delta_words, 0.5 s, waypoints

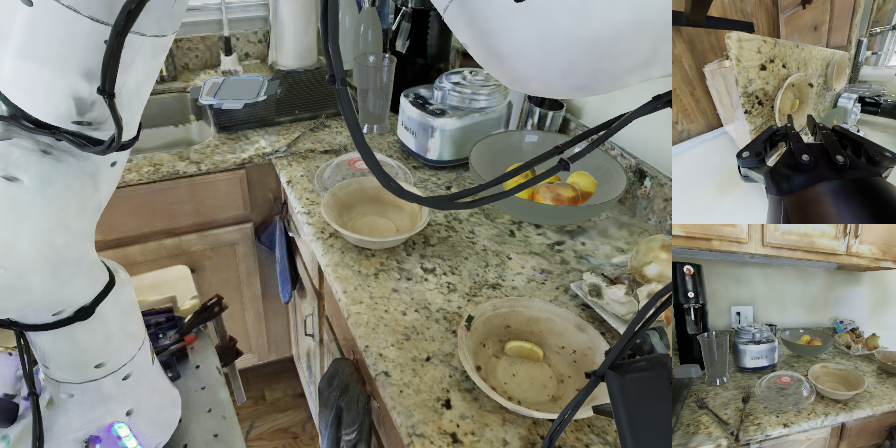R 275 455 321, -16 72 68, -15 -70 70, 30. Camera 611, 0 60 80, 100 0 0

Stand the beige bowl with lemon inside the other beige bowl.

R right 25 down 70 near 7 tipaway 5 ccw 1 tipleft 1 close 1
